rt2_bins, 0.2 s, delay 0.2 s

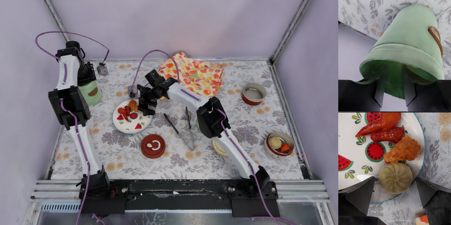R 409 166 31, -1 72 -69, 99 11 10, 85. L 500 475 125, 31 9 -95, -90 -31 -32, 30. Camera -176 19 937, 52 2 -86, 0 -100 -2

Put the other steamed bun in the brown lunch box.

0 128 128 128 128 128 129 89 129 127 150 115 114 126 166
